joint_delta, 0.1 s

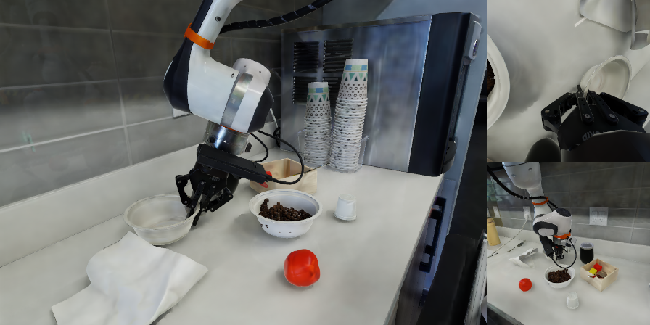R joints 0 25 11 -130 61 164 -18, 561 118 25, 23 37 -90, 48 76 44, 7. Camera 89 454 339, 64 -70 -32, -74 -67 -4

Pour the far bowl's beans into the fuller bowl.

R500500500500500500500511
